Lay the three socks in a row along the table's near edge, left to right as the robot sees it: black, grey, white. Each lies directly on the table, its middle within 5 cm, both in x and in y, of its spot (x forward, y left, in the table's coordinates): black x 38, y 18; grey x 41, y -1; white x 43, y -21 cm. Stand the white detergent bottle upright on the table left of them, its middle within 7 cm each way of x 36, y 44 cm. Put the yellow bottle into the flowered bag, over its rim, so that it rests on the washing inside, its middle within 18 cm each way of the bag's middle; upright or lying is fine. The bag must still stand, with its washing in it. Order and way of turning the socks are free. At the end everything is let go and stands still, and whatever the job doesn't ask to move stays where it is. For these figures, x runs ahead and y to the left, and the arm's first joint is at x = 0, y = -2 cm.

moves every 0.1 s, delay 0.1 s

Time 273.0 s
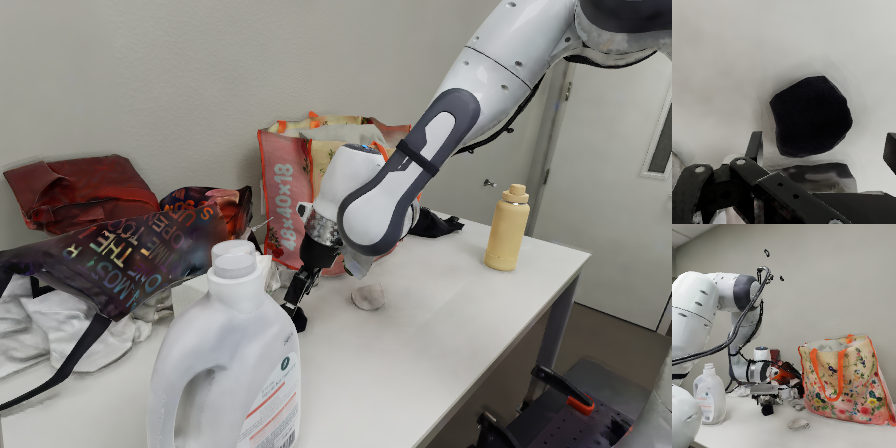C519 R482606408469595508474499404088e581472367

R492521505
R492517503501498500500
R493514502
R494512502
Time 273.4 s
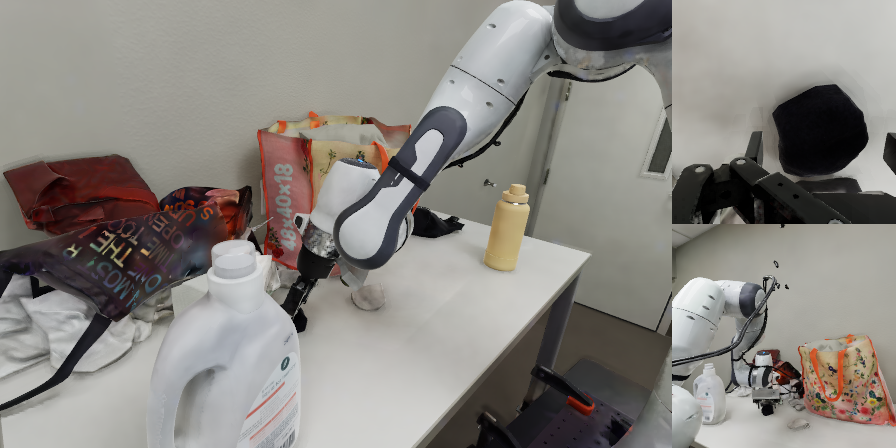C519 R481612409468595507474498403088e578476370

R495511502
R495511502
R496510502
R497508501
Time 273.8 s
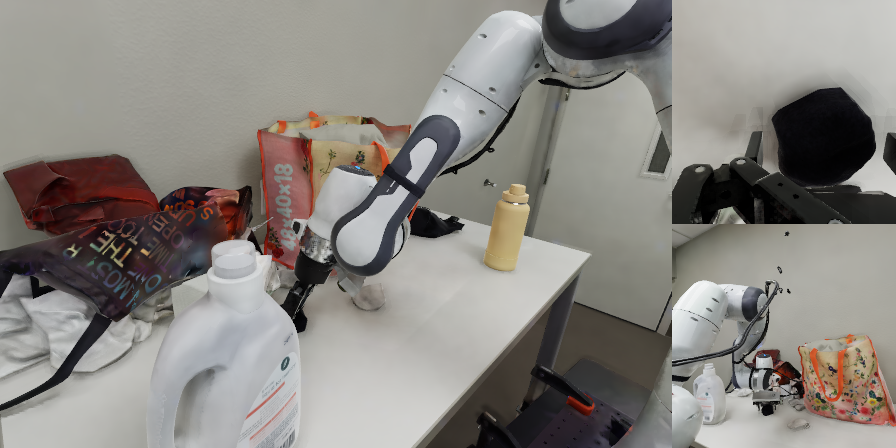C519 R480614410468594507475498403088e577478372

R498505501
R498503501
R499501501
hold
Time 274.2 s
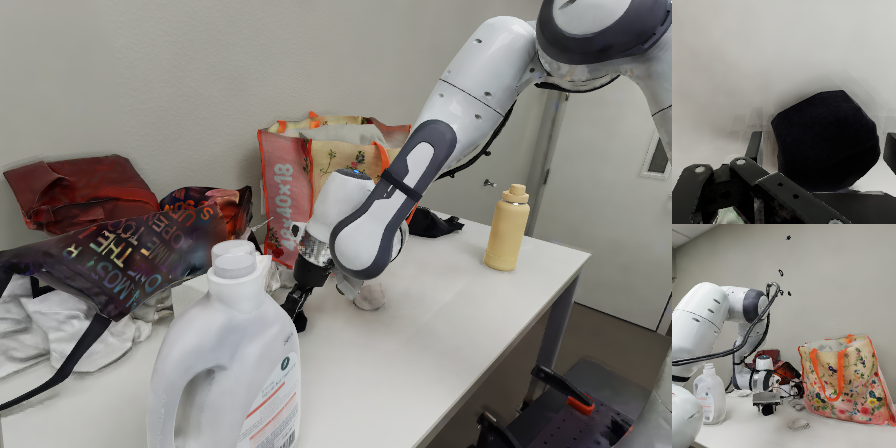C519 R479616410468594507475498403088e576479372

hold
hold
R500500500501500499460
R500499500500500500460
